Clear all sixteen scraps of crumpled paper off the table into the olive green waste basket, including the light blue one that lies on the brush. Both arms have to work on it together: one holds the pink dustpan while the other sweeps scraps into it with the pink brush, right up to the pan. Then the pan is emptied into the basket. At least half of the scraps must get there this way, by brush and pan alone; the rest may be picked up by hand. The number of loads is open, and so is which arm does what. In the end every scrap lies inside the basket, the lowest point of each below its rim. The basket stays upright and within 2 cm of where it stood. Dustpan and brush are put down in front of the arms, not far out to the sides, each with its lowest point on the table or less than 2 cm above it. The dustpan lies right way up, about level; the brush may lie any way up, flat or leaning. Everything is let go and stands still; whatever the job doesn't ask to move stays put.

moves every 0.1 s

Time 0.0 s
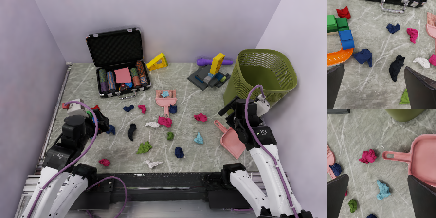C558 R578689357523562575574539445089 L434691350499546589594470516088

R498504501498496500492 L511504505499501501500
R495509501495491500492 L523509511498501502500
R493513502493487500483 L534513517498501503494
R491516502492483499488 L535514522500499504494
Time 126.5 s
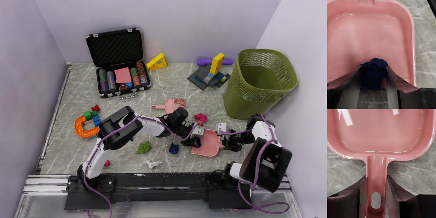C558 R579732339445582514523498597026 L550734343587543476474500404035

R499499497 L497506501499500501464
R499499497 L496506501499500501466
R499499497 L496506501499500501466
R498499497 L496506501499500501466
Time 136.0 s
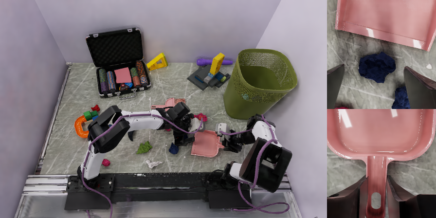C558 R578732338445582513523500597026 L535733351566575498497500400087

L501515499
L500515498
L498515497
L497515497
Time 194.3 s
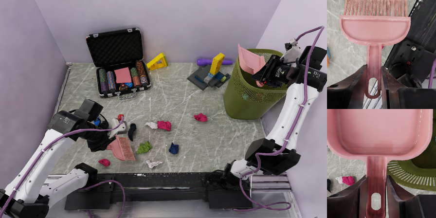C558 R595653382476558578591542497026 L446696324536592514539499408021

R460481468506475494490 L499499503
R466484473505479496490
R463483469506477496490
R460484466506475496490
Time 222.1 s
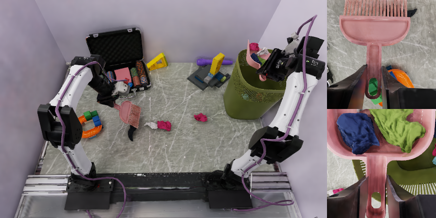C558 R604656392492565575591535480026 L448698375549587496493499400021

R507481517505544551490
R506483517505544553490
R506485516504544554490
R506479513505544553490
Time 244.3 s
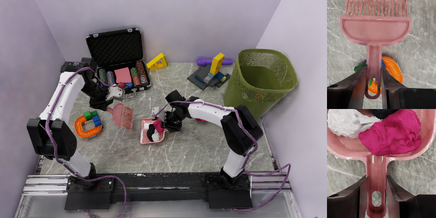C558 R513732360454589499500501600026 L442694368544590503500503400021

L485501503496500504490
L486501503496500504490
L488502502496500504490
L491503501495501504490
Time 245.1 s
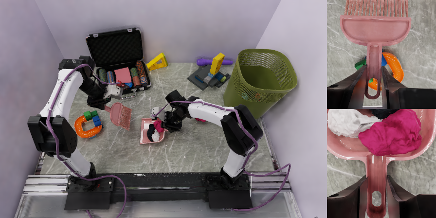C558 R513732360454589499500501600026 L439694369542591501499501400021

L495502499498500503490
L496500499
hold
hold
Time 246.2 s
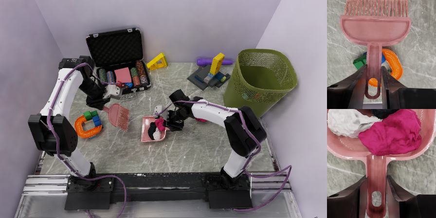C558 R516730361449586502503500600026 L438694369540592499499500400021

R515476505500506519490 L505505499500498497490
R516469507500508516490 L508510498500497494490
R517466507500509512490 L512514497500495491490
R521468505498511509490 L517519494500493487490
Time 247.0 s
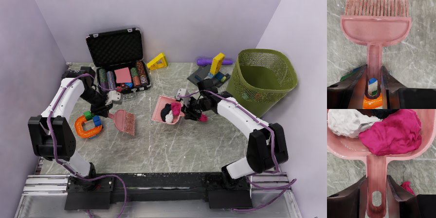C558 R531711370438576521527495596026 L442704365551586501507497400021

R517473502496511506490 L523510500506491483490
R522469504495513506490 L525514497505490481490
R518472505496511506490 L521509499505491483490
R518471505497511506490 L522508501506491483490
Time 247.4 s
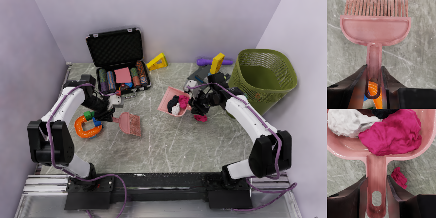C558 R538703373440575529538495592026 L446710363560580505513496401021

R518473503496511506490 L523508502507491482490
R523470504496513506490 L525512499507490481490
R518474504497511506490 L522507500506492483490
R517472503498511506490 L522506502507492483490
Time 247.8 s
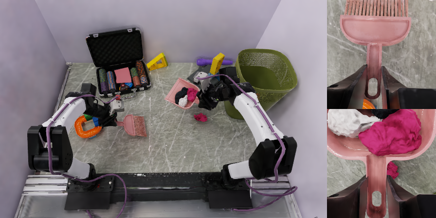C558 R547693376443573538551496586026 L450716361568572513522497402021

R518473503498511506490 L523506504508492482490
R522469505498513507490 L525510500508491480490
R519474505498511506490 L522506501507493483490
R518473505498511506490 L523503504509493483490
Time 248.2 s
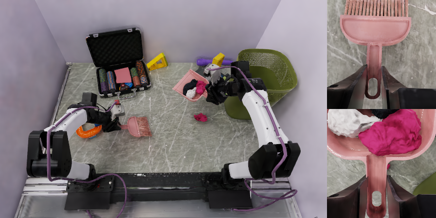C558 R555685379447571546562496578026 L454722359574564521530496405021

R517473505498511506490 L523502506511493482490
R522469507498513507490 L525507502511493481490
R518477507498511506490 L523503502509496483490
R518479508497512506490 L521501506511498484490
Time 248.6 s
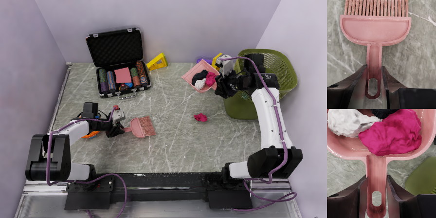C558 R562674381451568555571495570026 L457728358578555530538496408021

R518481509496512506490 L519501509513499484490
R523477512497514506490 L518508505512499484490
R520482511497512505490 L516507502510500486490
R521482511498512505490 L513502505510501488490
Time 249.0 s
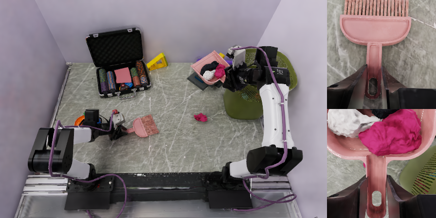C558 R569665383456566561579496561026 L460734359582545536541497409021

R523483511497513505490 L511498507511502489490
R529479515497515505490 L509502504509503490490
R524485514497513504490 L508501500507503492490
R527490514497513503490 L507498498505502494490
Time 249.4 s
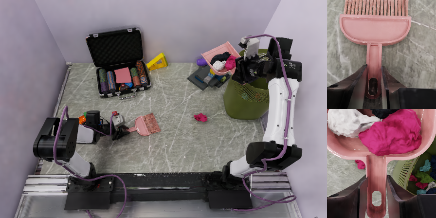C558 R576657386462564567586497551026 L462736361585538537540500408021

R530496515496514503490 L505498495503501495490
R539495518496517503490 L505501494502501496490
R533497517497515503490 L505501493501502496490
R533500517497514503490 L504501493500502497490
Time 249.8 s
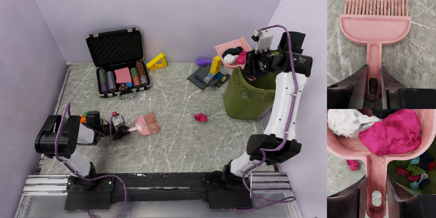C558 R587653390472564571592498538026 L462737361585536538540501408021

R534502518496514503490 L503502492
R542500522497517502490 L503503491
R537502520497515502490 L503503491
R537504519497515502490 L503503491
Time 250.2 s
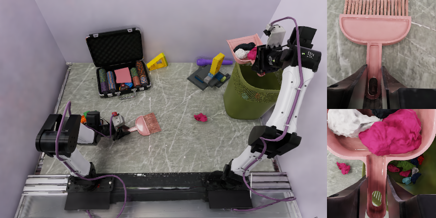C558 R597651394481565574597499526026 L462737361586535537540501408021

R537503518497515503490 L502503491
R531502516498513502490 L502502491
R522505512495522518490 L502502491499501498532
R509509507492531534490 L502502491499500498532
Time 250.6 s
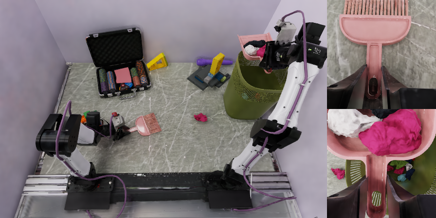C558 R605650397489565575599504511026 L462737361586535537539501408035

R504507506492540547490 L502502492499501498530
R502507506492546554490 L502501495
R499506507492547558490 L501501497
R497507509492548560490 L501501497
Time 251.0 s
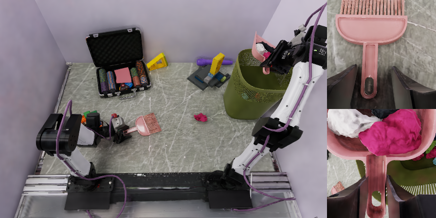C558 R607651396492568573583545468026 L463737360587534537539500408052

R496501510494548560490 L495492495
R497497510496549559490 L490483494
R497492509498545553490 L484472492
R497488509500540546490 L484465492
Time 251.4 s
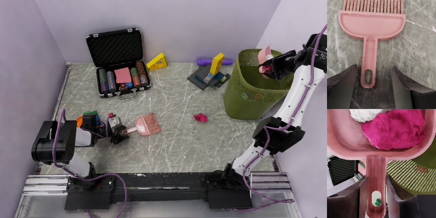C558 R607654396490570571529570434026 L459734358586535538542498409052

R498487510502533538490 L486465493
R500490511502526531490 L490470494501503500500
R501493510502523527490 L492476494500504500500
R502495510501520524490 L494479494500504500500
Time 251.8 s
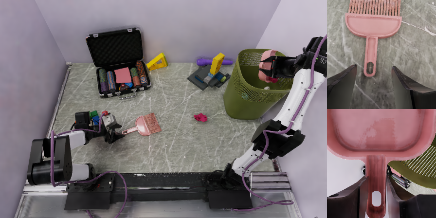C558 R606652396490568572494572431026 L455727356585535538542498409052

R502497508501518521490 L495478497502504500500
R502496507502515518490 L496478499503503500500
R502497506502513516490 L497478500504503499500
R502497506502512515490 L496478502505503499500
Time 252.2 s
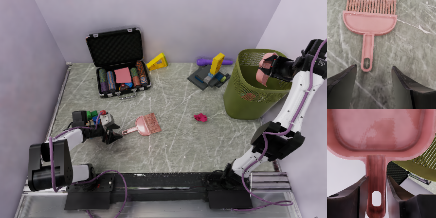C558 R606652397491568573469567433026 L453725354586537536541494409052

R502497506502511514490 L496477504506503499500
R502498506502510514490 L496477504506503500500
R502499506500521526490 L498479504506503500500
R502499505498532538490 L499481505506502500500
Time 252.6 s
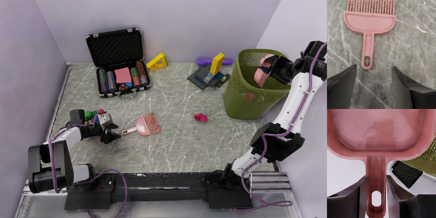C558 R606652397491568573450560437026 L452723353586537536541494409052

R502498505499528533490 L500484506506502500500
R502496506501519523490 L500484507507502500500
R504495508502510512490 L500484507507502500500
R503500508502505507490 L500484507507502500500
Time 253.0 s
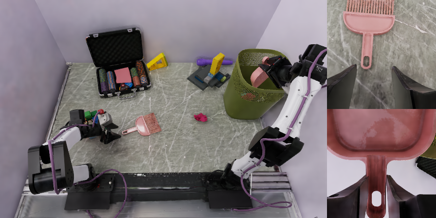C558 R606650397492567574428547449026 L452722353586536536540495409052

R502502507501502504490 L500486507506502500500
R502503507502501503490 L500490505504501499500
R501503506 L500496502
R500504505
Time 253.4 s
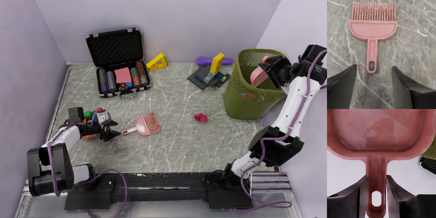C558 R607651398491566574426545451026 L452719355587534536539499408052

R499501502
hold
hold
hold
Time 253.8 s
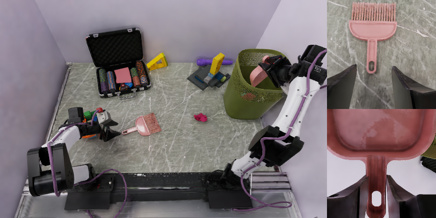C558 R607651398491565575426546451026 L452719355587534536539499408052

hold
hold
R500501499501486484490
R500501499504472467490
R500501500506460453490
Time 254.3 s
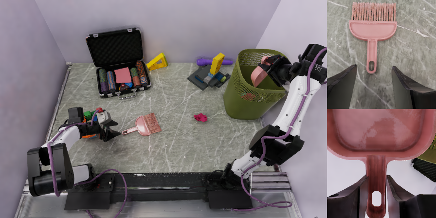C558 R606651399490565576439556444026 L452719355587534536539499408052

R500501500507453445490
R500503497507450441490
R500504495506449439490
R499505494506448438490
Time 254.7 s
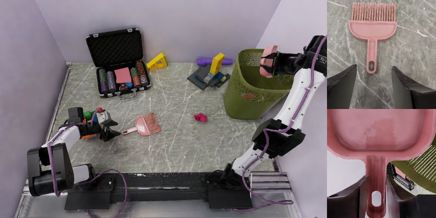C558 R607650400490564576494576436026 L452719355587534536539499408052

R499506494506448438490
R499507494505447437490
R501508494505448437490
R489508493505460448490
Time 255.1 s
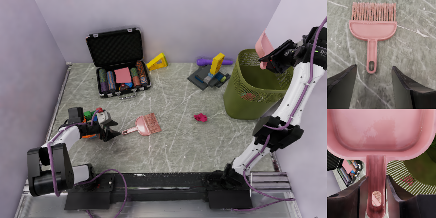C558 R605649400487563576569561461026 L452719355587534536539499408052

R475510492505471461490
R477508492503483475490
R474496493508488480490
R475487497513491481490
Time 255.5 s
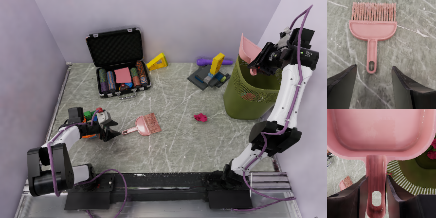C558 R595654397484566573587544480026 L452719355587534536539499408052

R468491498513492481490
R473491500511494485490
R474489503513495486490
R476491504514496486490
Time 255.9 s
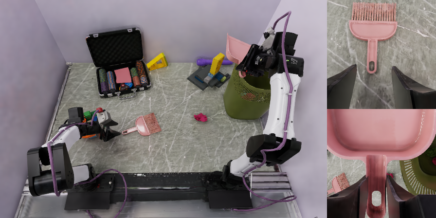C558 R582654395482562576593536493026 L452719355587534536539499408052

R469495503514495486490
R474492503513495488490
R477494504512496490490
R480501504509497491490
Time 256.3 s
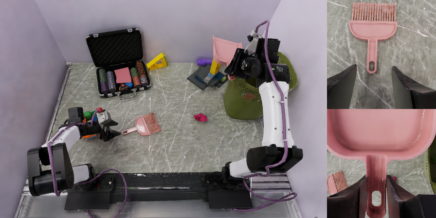C558 R571656393480558579596529504026 L452719355587534536539499408052

R476511502506497491490
R473519499502495492490
R478523499499495493490
R483525499497496494490
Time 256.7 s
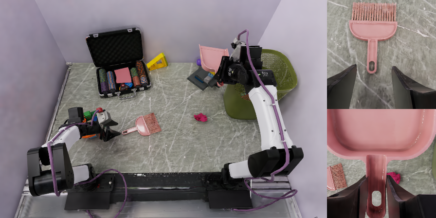C558 R561664391475561575596525511026 L452719355587534536539499408052

R489518501498498495490
R487521500497497494490
R484525500496496494490
R481533499494495493490
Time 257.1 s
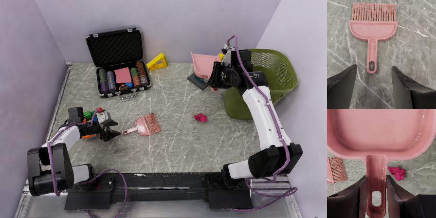C558 R554672389472567569596524516026 L452719355587534536539499408052

R485529500495496494490
R485532501494496493490
R485533501495496493490
R480536501494495492490
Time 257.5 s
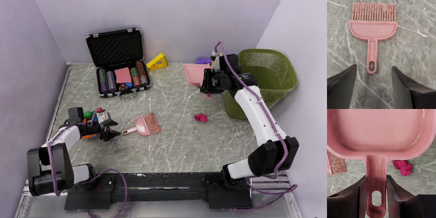C558 R548682386469573561595523520026 L452719355587534536539499408052

R485531501495496493490
R485532502496496492490
R485533502498496491490
R481537501498495490490
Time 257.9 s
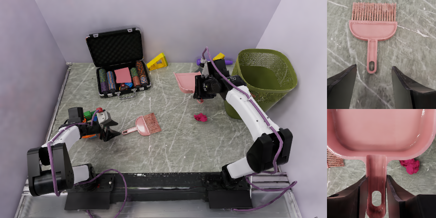C558 R541692384469579554595520525026 L452719355587534536539499408052

R485532503498496491490
R486532505500497491490
R486533506502498491490
R482537504503497490490
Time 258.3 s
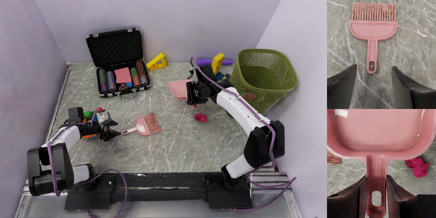C558 R535702382470582549594516531026 L452719355587534536539499408052

R485531504502497491490
R486532506503498491490
R486532508504498491490
R482537506504498490490
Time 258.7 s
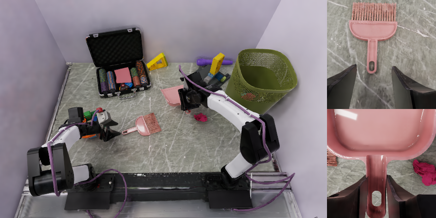C558 R529712381472584546593511536026 L452719355587534536539499408052

R485531505503498491490
R488533507503499492490
R491534511504500493490
R493531512505501494490
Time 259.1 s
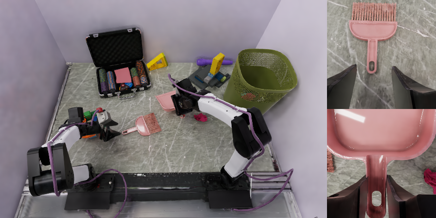C558 R524721380474586545592507540026 L452719355587534536539499408052

R495532510504501495490
R499527509503501496490
R502520509503502496490
R504517507502502496490
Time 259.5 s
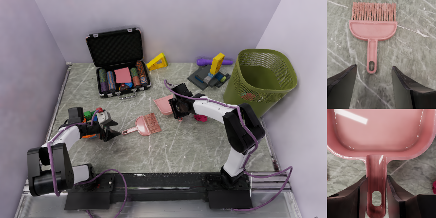C558 R522730381475587544591505541026 L452719355587534536539499408052

R506514504502502495490
R507512502501502495490
R507509503501502495528
R506507504502502495528
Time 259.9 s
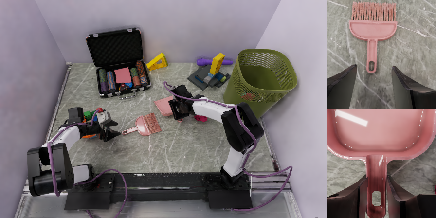C558 R522732381475587543591505541038 L452719355587534536539499408052

R506506504502502495526
R507507503501502495500
R507507502501502495500
R507507501500502495500
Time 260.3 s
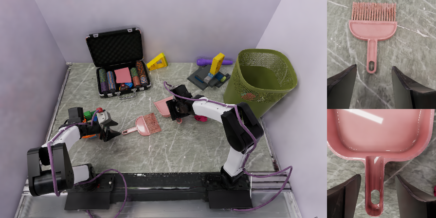C558 R523732381476586545591504540053 L452719355587534536539499408052

R507507501500502495500
R506494499500501496500
R504480497
R504462494
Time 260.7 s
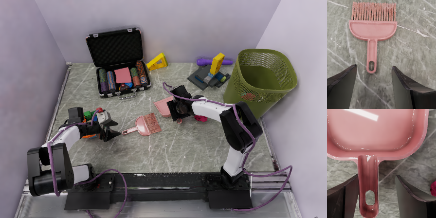C558 R525734381481588544592501539053 L452719355587534536539499408052

R502445494
R506441497501494501500
R512448499501489501500
R523472497497482499508
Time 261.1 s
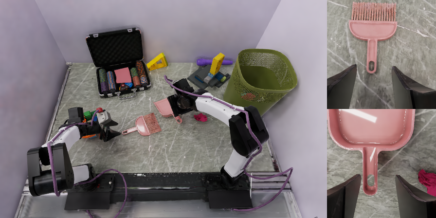C558 R525722381480587546591499541053 L452719355587534536539499408052

R531491495494476498508
R532499496493471498511
R529500496494468498506
R527502494494465498509
